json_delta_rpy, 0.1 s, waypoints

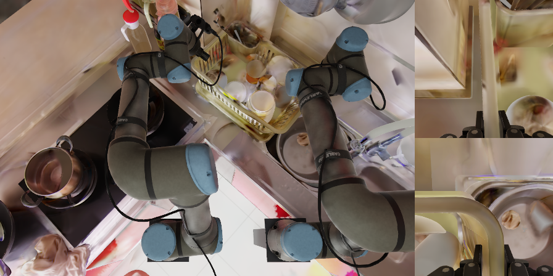R 525 -335 222, -1 0 -100, -67 -74 1, 24. L 701 91 219, 30 -28 -91, -67 -74 0, 18. Camera 32 32 1218, 30 4 -95, 0 -100 -4

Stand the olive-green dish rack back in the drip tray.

{"right": {"position": {"x": 5.0, "y": -3.8, "z": -3.5}, "rotation": {"roll": 0.1, "pitch": -0.3, "yaw": 0.2}, "grip": 0.00}, "left": {"position": {"x": 5.3, "y": -4.9, "z": -1.4}, "rotation": {"roll": 0.0, "pitch": -0.2, "yaw": 0.4}, "grip": 0.01}}
